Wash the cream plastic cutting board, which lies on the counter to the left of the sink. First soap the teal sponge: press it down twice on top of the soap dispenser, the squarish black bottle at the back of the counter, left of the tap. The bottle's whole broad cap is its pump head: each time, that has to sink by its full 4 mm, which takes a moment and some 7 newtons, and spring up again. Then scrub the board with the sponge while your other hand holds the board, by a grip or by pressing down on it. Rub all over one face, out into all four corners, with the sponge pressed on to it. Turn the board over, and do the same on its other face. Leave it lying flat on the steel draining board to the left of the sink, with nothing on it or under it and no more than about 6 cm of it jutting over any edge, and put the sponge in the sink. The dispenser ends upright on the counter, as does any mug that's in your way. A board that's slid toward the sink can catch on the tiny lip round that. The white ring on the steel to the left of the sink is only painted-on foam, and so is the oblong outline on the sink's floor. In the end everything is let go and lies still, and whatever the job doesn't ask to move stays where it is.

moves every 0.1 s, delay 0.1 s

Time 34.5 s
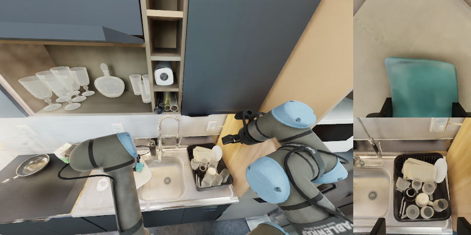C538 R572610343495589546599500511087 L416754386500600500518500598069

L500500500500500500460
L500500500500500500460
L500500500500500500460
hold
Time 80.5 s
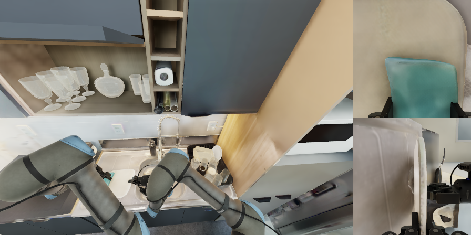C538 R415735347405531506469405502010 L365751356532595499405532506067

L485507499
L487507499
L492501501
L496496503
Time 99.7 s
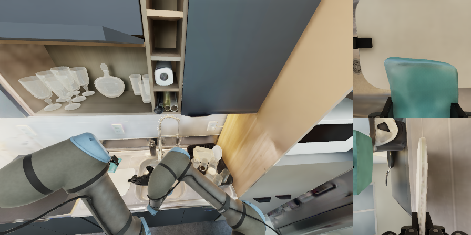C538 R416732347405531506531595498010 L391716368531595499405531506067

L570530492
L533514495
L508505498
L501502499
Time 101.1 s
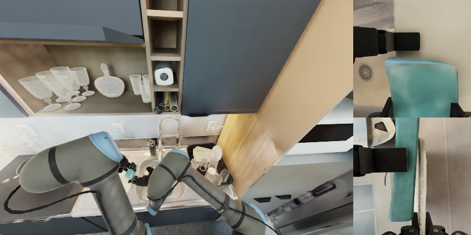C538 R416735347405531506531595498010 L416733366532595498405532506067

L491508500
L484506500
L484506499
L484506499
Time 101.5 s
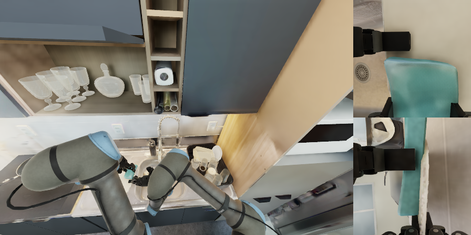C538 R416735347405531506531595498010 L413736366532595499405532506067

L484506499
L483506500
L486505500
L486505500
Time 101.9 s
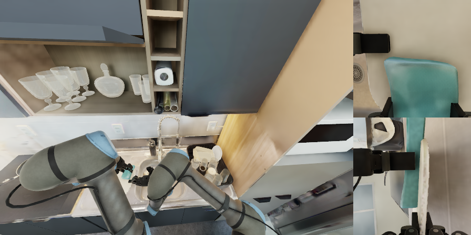C538 R416735347405531506531595498010 L407738367532595499405532506067

L486505500
L484506500
L484506499
L484506499
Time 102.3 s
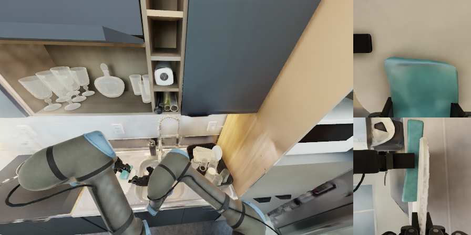C538 R416735347405531506531595498010 L402740367532595499405532506067

L483506499
L484506500
L486505499
L487505499
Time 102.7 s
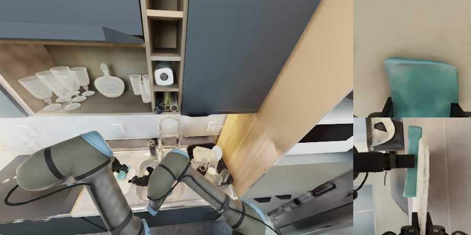C538 R416735347405531506531595498010 L397741367532595499405532506067

L485505499
L484506500
L484506499
L484506499
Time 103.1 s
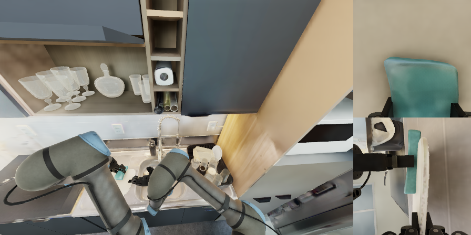C538 R416735347405531506531595498010 L392743367532595499405532506067

L484506499
L483506499
L487505499
L486505499
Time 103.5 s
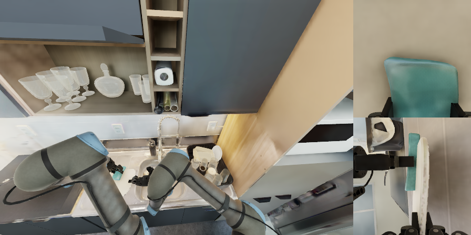C538 R416735347405531506531595498010 L386745367532595499405532506067

L486506500
L483507500
L484506499
L484506498
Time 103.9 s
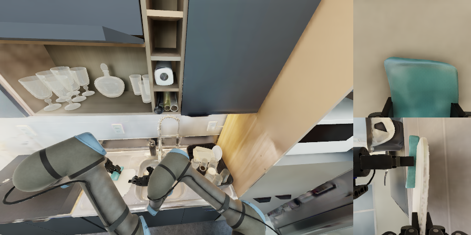C538 R416735347405531506531595498010 L381746368532595499405532506067

L484506499
L484507499
L487506499
L488505498
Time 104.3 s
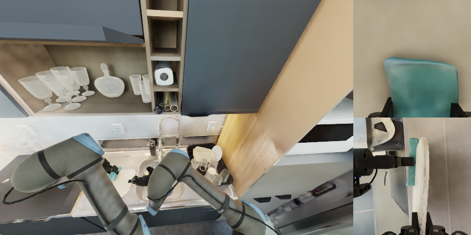C538 R416735347405531506531595498010 L375748368532595499405532506067

L488505499
L487506499
L488506499
L489505498
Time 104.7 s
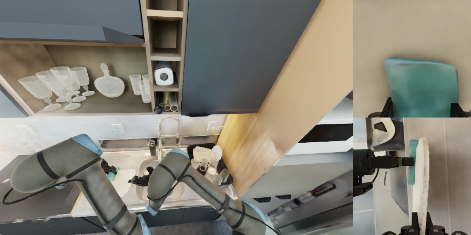C538 R416735347405531506531595498010 L371750368532595499405532506067

L490504498
L491504498
L492504499
L493504499
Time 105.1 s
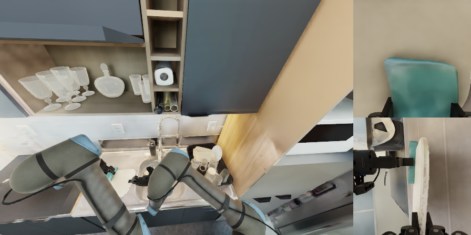C538 R416735347405531506531595498010 L368751368532595499405532506067

L494504499
L494503498
L495503498
L495503498
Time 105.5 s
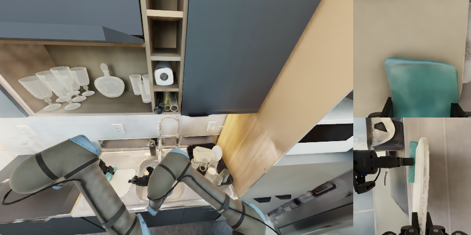C538 R416735347405531506531595498010 L365751368532595499405532506067

L496503499
L496503498
L496503498
L497502498
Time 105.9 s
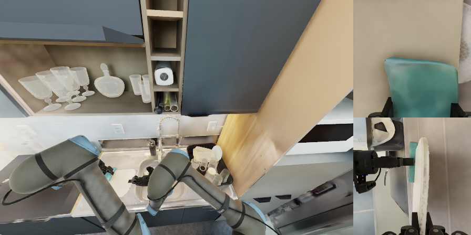C538 R416735347405531506531595498010 L364752368532595499405532506067

L497502498
L498502498
L497503498
L497503499
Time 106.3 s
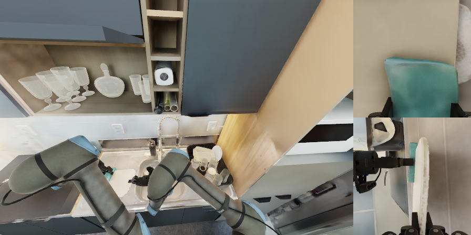C538 R416735347405531506531595498010 L363752368532595499405532506067

L497503499
L497502499
L497502498
L497502498
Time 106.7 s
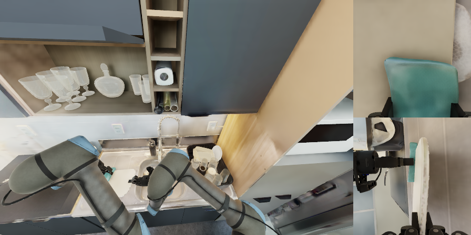C538 R416735347405531506531595498010 L362752368532595499405532506067

L497503498
L497502498
L498502498
L499502498
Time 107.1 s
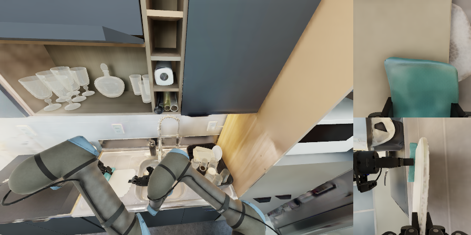C538 R416735347405531506531595498010 L361753368532595499405532506067

L500502499
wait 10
L499497496
L497493494
L496494488
L496496486
L497499484
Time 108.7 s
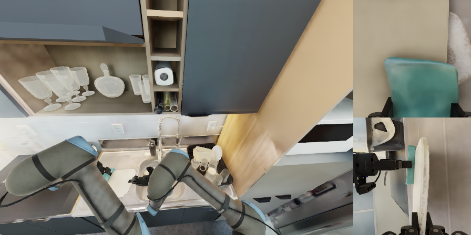C538 R416735347405531506531595498010 L360752366532595498405532506067

L497498484
L496499484
L496499483
L497499488
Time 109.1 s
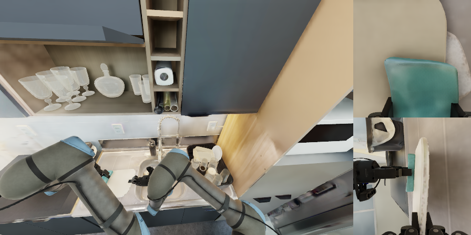C538 R416735347405531506531595498010 L360751360532595498405532506067

L499502491
L501506494
L506504495
L512501496
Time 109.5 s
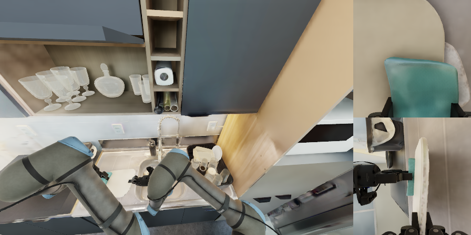C538 R416735347405531506531595498010 L359752357532595499405532506067

L517497496
L520496497
L520495498
L520495498
